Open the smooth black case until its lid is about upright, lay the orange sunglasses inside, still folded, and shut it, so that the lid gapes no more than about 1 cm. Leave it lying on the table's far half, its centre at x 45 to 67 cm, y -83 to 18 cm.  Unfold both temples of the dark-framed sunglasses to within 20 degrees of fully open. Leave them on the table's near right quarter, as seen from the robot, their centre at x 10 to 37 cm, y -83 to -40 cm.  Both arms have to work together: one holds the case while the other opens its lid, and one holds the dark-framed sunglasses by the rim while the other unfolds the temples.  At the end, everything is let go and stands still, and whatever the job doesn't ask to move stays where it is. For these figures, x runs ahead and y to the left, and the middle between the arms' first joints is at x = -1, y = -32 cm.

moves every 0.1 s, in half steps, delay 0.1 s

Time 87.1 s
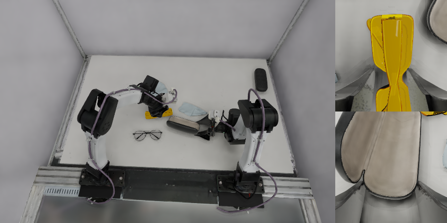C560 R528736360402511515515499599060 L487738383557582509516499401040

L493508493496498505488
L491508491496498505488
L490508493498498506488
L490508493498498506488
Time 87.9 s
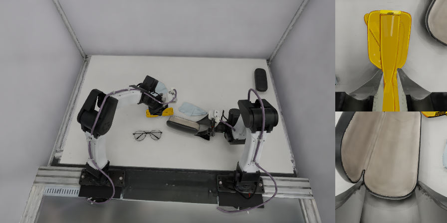C560 R528736360402511515515499599060 L487738383558581508516499401017

L489508495498498506504
L491508496498498506500
L492508494498498506500
L492508494498498506500
L492508494498498506500
L492506494498498506500
L492506494498498506500
L492508494498498506500
L492508494498498506500
L492508494498498506500
L492506494
L492508494498498506500
L492508494496498505500
L492470494498498506500
L492432494498498506500
L510406490495506504500
L536380491494516501500
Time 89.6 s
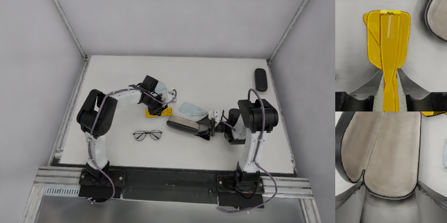C560 R528736360402511515515499599060 L485737382555583507517497401014

L575386495495528494504
L603406490495538489500
L594444482491538489504
L592472468483540490500
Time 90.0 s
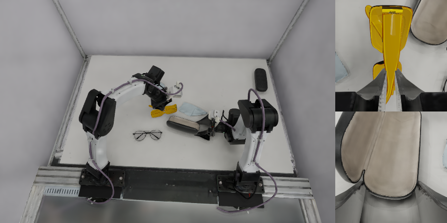C560 R528736360402511515515499599060 L492725382553585500509495401011

L593472466480542490500
L590458478486538485500
L598454474488538482500
L594456462487538483500
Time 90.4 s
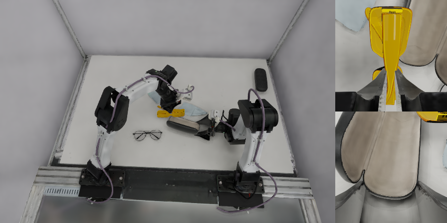C560 R528736360402511515515499599060 L502727380548586484494485401010

L594458462487536483500
L582462468489530485500
L563468464490522483500
L551470467492514484500
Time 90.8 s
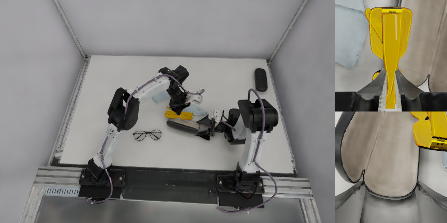C560 R528736360402511515515499599060 L511727377546585474481481404010

L547468469496510482500
L548470471496508482500
L549474469496508482500
L545476471493506483500
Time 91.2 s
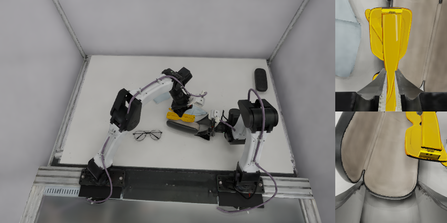C560 R528736360402511515515499599060 L514727374544585471477480405010

L543478474493504483500
L544476477496504482500
L544478480496504482500
L542474483496504482500
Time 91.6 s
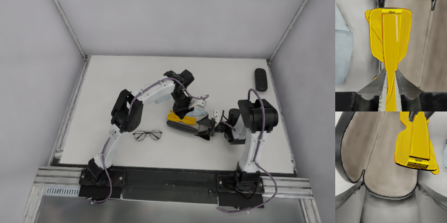C560 R528736360402511515515499599060 L515729371543585469476478405010

L540468489497502480500
L537468492497502480500
L536468494497502480500
L536468494497502480500
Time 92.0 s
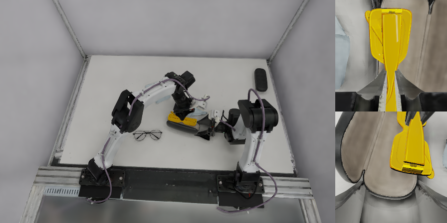C560 R528736360402511515515499599060 L516729370543585469475478406010

L533468495498502482500
L528472495499502484500
L521474498501502488500
L513478502503502492500
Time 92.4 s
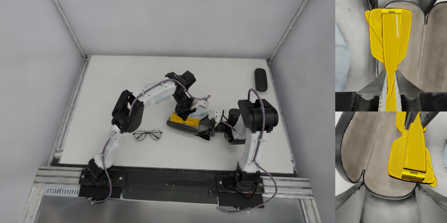C560 R528736360402511515515499599060 L519728369547582467474477406010

L509480501
L504482501
L502486501
L499488502
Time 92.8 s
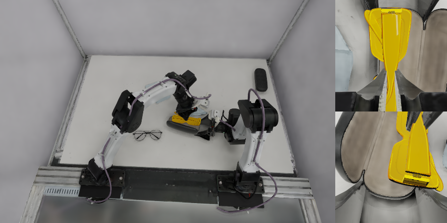C560 R528736360402511515515499599060 L521727369549581467473478406010

L496490505
L496490505
L495492504
L495494504
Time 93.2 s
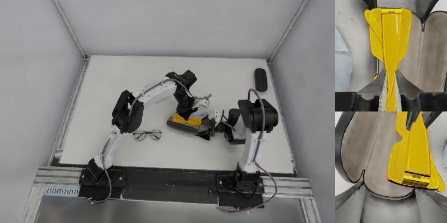C560 R528736360402511515515499599060 L521726368549580467473478406010

L495498504
L495504504
L495506504
L496506502
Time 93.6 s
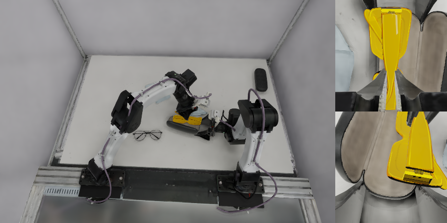C560 R528736360402511515515499599060 L521725369550580467472479406010

L496506502
L497506500
L497506500
L497506500
L497506500
L499504502
L497504500
L498504499
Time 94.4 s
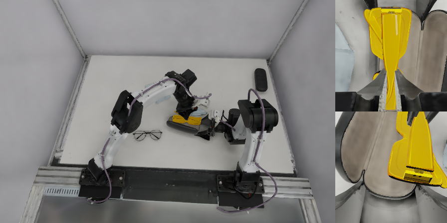C560 R528736360402511515515499599060 L521725369549581468473479406010

L490498483
L482490467
L478504465
L485514472
L501528486
L505540494
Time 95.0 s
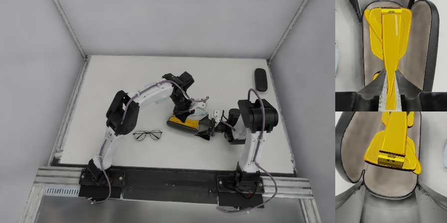C560 R528736360402511515515499599060 L517725364548581467472479406010

L507540497
L506534499
L504534498
L502534497
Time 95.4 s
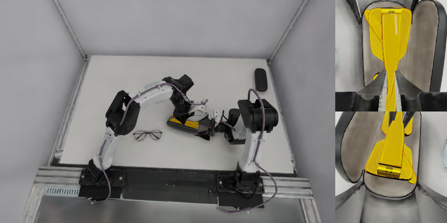C560 R528736360402511515515499599060 L517728364549581468472480406010

L501536496
L502536494
L500538493
L500534493
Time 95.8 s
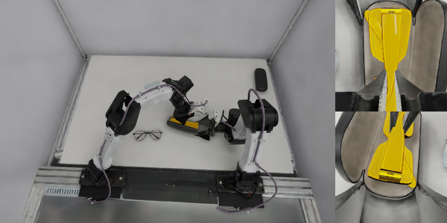C560 R528736360402511515515499599060 L517730364550581469472481406010

L499530494495498504500
L499526494495498504500
L499526494495498504500
L499526494495498504500
L499526494495498504500
L499524494495498504500
L499524494495498504500
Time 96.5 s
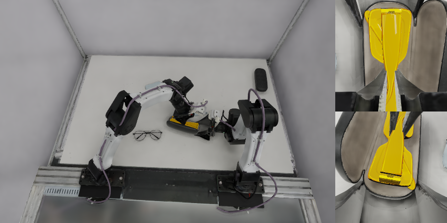C560 R528736360402511515515499599060 L517731364550581469471481406010

L497522493495498504500
L497520493
L496518495
L496516495
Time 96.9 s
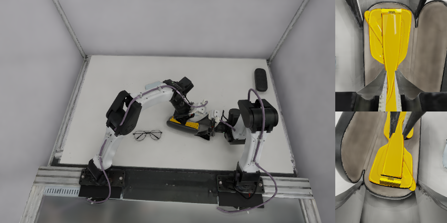C560 R528736360402511515515499599060 L518732364550581469472481406010

L496516495
L496514495
L497512498
L497510498
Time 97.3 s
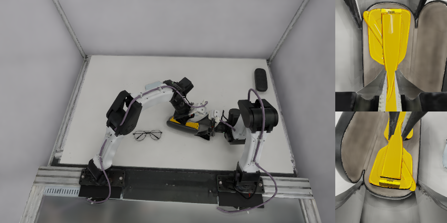C560 R528736360402511515515499599060 L518733364550581468473480406010

L497510498
L497508498
L497506498
L496506499
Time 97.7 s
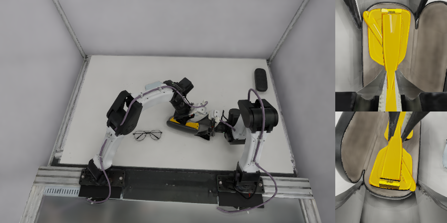C560 R528736360402511515515499599060 L518733364550580468473479406010

L497506498
L497506498
L496506499
L496506499
L496506499
L496506499
L496506499
L496506499
L494508498500502500490
L492510497
L492508497
L492508497
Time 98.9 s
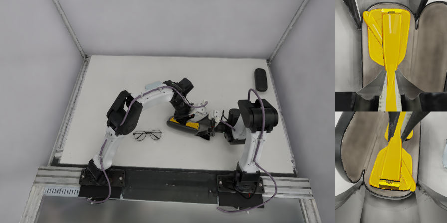C560 R528736360402511515515499599060 L518733364550580468473479406010

L492508497500502503516
L492508497500502503516
L492506497500502503514
L496494502
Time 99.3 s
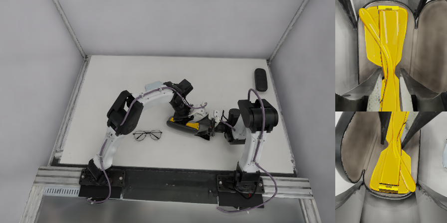C560 R528736360402511515515499599060 L517735363550580467473478406023

L496494502
L496494502
L497466508
L499440512
L493408513509502494500
L491376516518502486500
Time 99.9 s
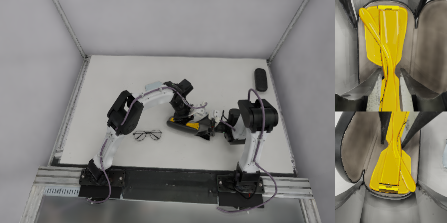C560 R528736360402510515515499599060 L517735363549580466474477406024

L481346513530502475500
L483350510529502474500
L476330510536502467500
L485366514530500472500
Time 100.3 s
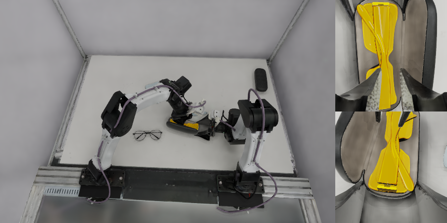C560 R528736360402510515515499599060 L515725362552580471472484405024

L487406515522500479500
L498432520516500484500
L499444522515500486500
L499446519514500488500
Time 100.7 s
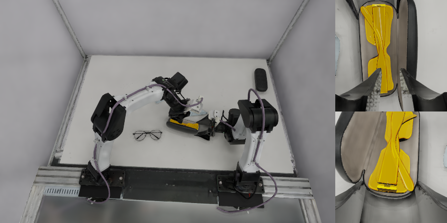C560 R528736360402510515515499599060 L514718361556579475471490405024

L499446519514500488500
L500446517514500488500
L501450513511500488500
L504462508509500491500
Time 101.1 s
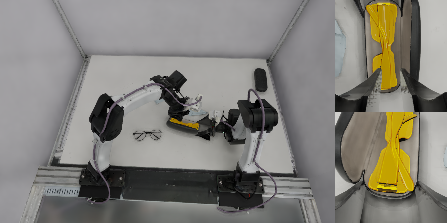C560 R528736360402510515515499599060 L513714363558578478471495405024

L505484504
L504500501
L504506501
L504506501
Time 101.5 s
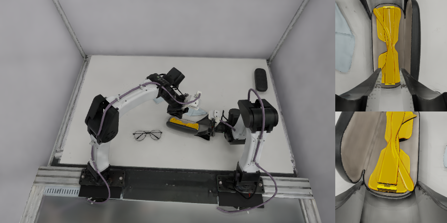C560 R528736360402510515515499599060 L513710364561577480471499404024

L504506501
L504506501
L504506501
L504506501
L503506502
L502506501
L503506500
L501504498
hold
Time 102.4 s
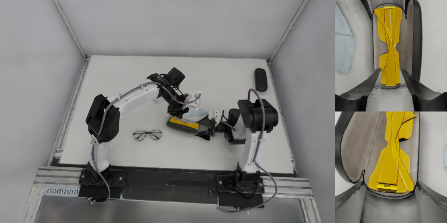C560 R528736360402510515515499599060 L513711364561577480471498404024

hold
hold
L492500470500500500489
L483500441500500500489
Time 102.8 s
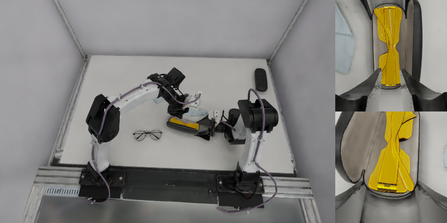C560 R528736360402510515515499599060 L513711364561577480471498404023

L470502415499500502491
L472492426
L478496438504498498495
L480520446505496496495
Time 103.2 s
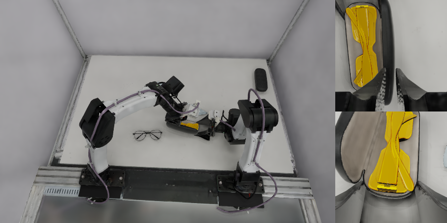C560 R528736360402510515515499599060 L511713354559577477469496405013

L473536451
L480556466
L495560489504496498500
L498558499505496496500
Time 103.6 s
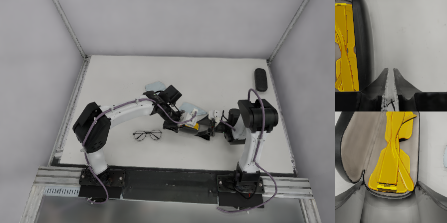C560 R528736360402510515515499599060 L508719348559578477469496405007

L496542499
L497526500
L499514514
L499510526
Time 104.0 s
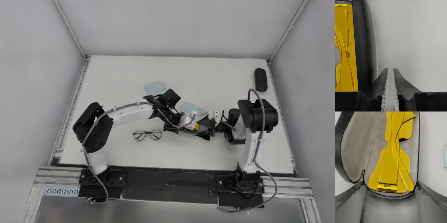C560 R528736360402510515515499599060 L509722348562576480469500405007

L502506536496498505500
L507494549
L504492552
L505496555
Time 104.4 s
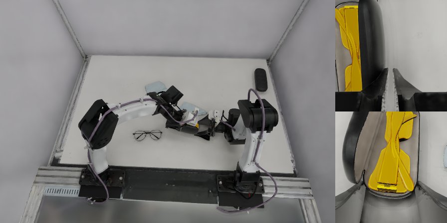C560 R528736360402510515515499599060 L512723353561577480471498404007

L502504548
L498508538
L494510525
L491508509495502504500
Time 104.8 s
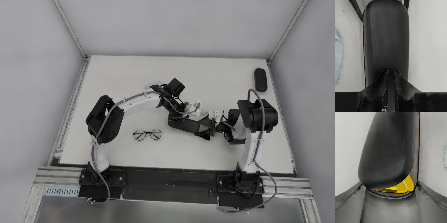C560 R528736360402510515515499599060 L514723362561577482471500404007

L491506499496502502500
L495498494494502501525
L501492496494502501525
L504488498494502501540
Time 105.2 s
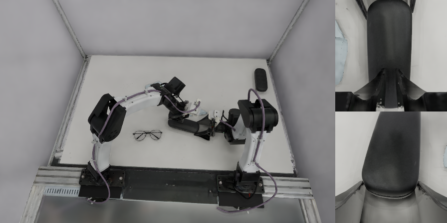C560 R528736360402510515515499599060 L514723364561577482471500404022

L507488497494502501526
L505490494493502503540
L507492490493502503529
L502496487493502503521
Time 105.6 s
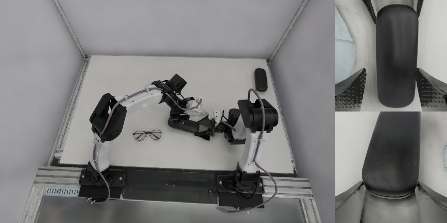C560 R528736360402510515515499599060 L516721366562577483472501404061

L498500486493502503505
L493502485492502504500
L493502485492502504500
L495502486493502503500
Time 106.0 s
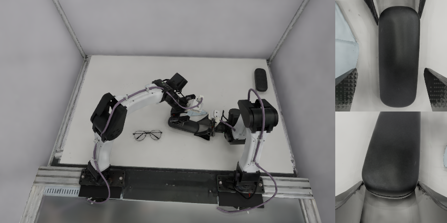C560 R528736360402510515515499599060 L517720367561577482472501404081

L496504485493502503500
L495504486494502501500
L497504488
L499502492
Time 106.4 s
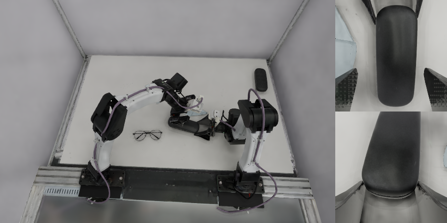C560 R528736360402510515515499599060 L516720366561577481471499404081

L497502493
L499504494
L498504496
L498504496
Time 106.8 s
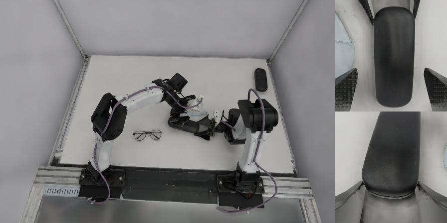C560 R528736360402510515515499599060 L517720365561577480471498404081

L497504498
L497504498
hold
hold
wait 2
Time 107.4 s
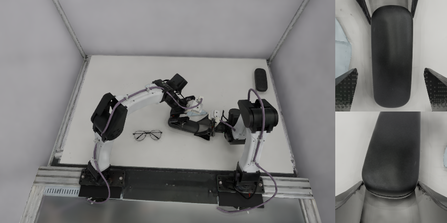C560 R528736360402510515515499599060 L516721365560577479471497404081

L502496501
L502496501
L502520501
L501538498
L501550498
L505536504
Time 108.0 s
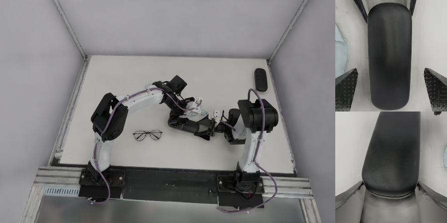C560 R528736360402510515515499599060 L515723364560577479471497404081

L511530508
L510530510
L507538507
L505540504
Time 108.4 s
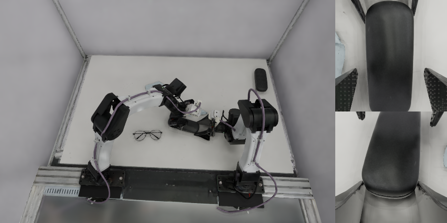C560 R528736360402510515515499599060 L516727364561577480471498404081

L504536505
L505528506
L505526506
L504528505
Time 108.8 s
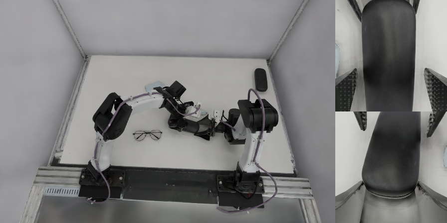C560 R528736360402510515515499599060 L516731364561577480471498404081

L503528502
L503524502
L503518502
L504514505
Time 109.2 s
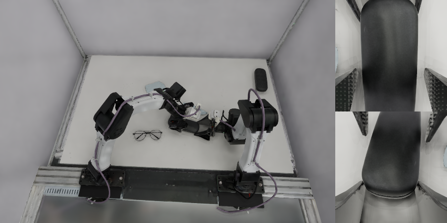C560 R528736360402510515515499599060 L516733364561577480470498404081

L502512504
L502512501
L502512501
L502512501500500503460
L500508503500500503460
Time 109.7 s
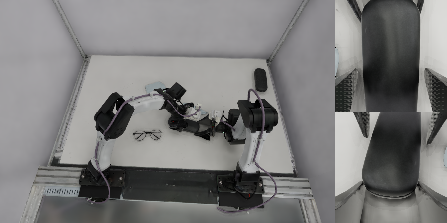C560 R528736360402510515515499599060 L516734364561577480470498404081

L500502503500500503460
L500502503500500500460
L502502501500500500460
L502502501500500500460
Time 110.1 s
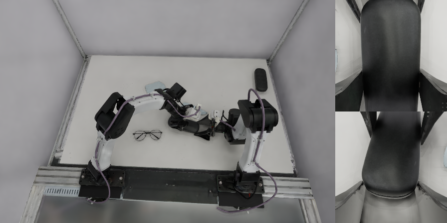C560 R528736360402510515515499599060 L516735364561577480470498405063

hold
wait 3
R500502500498500499514
R500502500498500499514
R500502500498500499512
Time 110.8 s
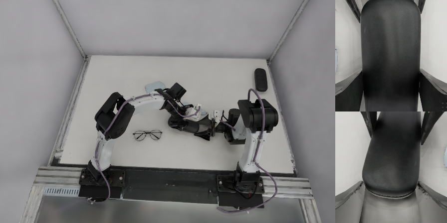C560 R528736360402510515515499599061 L516735364561577480470498405063

R503504507
R503502507
R503502507
R503502507
R526486499
R550470492
